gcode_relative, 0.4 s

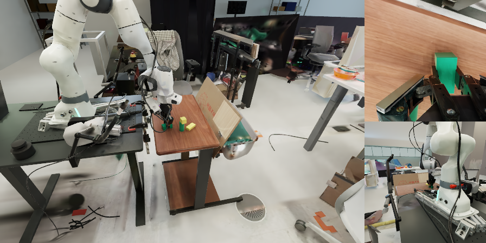R 479 -92 24, 0 0 -100, -35 94 0, 30. Camera 433 -955 668, 13 80 -58, 99 -15 1

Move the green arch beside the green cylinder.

G91 G1 X0.4 Y0.0 Z-0.5 A0.0 B0.0 C0.0 S57.6
